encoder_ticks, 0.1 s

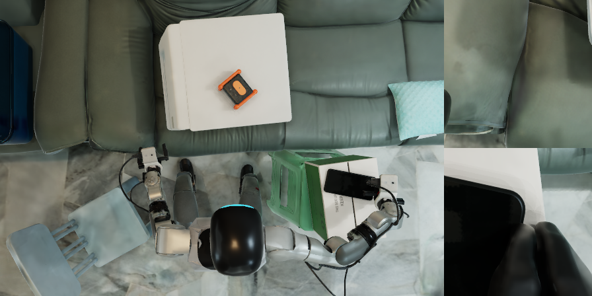R joints 22 -75 -45 36 18 26 56, 124 -501 794, 43 -17 -89, 2 -98 20, 0. L joints -6 8 14 26 -9 6 -6, 213 280 630, 71 18 -68, 19 -98 -7, 78. Camera 274 24 1900, -4 0 -100, 4 -100 0
2294,1196,1539,2459,2256,2339,2689,0,1980,2135,2208,2346,1943,2115,1975,78

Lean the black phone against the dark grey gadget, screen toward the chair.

2336,1244,1507,2295,2279,2422,2658,1,1980,2135,2208,2346,1943,2115,1975,78
